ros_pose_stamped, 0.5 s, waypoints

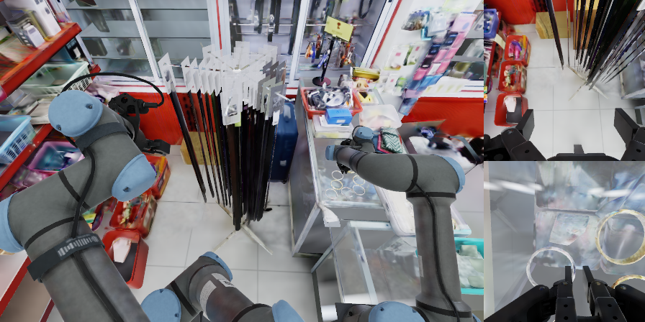R 773 -462 34, 0 0 -100, 8 -100 0, 15. L 372 370 632, 49 3 -87, -1 -100 -4, 87. Camera -64 76 1142, 63 4 -78, 5 -100 -1
right_pose: {position: {x: 0.7727, y: -0.4616, z: 0.0341}, orientation: {x: 0.999, y: 0.041, z: 0.000, w: 0.001}}
right_gripper: {position: 0.0148}
left_pose: {position: {x: 0.3725, y: 0.3703, z: 0.6319}, orientation: {x: -0.967, y: 0.007, z: -0.256, w: 0.017}}
left_gripper: {position: 0.0874}

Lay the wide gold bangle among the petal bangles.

right_pose: {position: {x: 0.7769, y: -0.4647, z: 0.0450}, orientation: {x: 0.999, y: 0.041, z: 0.002, w: 0.001}}
right_gripper: {position: 0.0146}
left_gripper: {position: 0.0875}
